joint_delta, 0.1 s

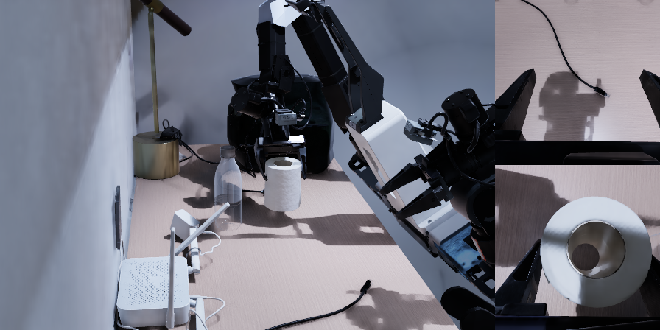R joints 35 86 -34 -12 22 -58, 228 -94 112, 0 72 -69, 100 0 0, 76. L joints 0 0 1 0 -3 1, 133 302 193, 83 -11 -54, -12 -99 2, 101. Camera 596 1406 632, -18 -93 -31, -98 19 0

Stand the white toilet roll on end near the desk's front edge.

R596589395602501423460
